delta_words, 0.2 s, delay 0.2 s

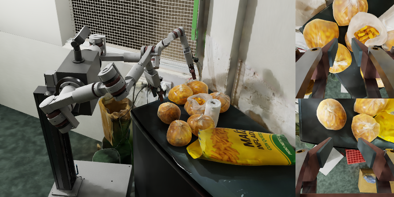R 58 974 1435, 24 96 15, 59 -2 -81, 51. L 293 1009 1727, 31 95 -2, -5 -1 -100, 28. Camera 1235, 0 56 83, 100 0 0

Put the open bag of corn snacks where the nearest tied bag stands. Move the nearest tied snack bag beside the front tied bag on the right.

R right 48 down 57 away 90 tipnear 1 ccw 5 tipleft 2 close 2 L right 28 down 54 near 21 tipleft 1 open 1
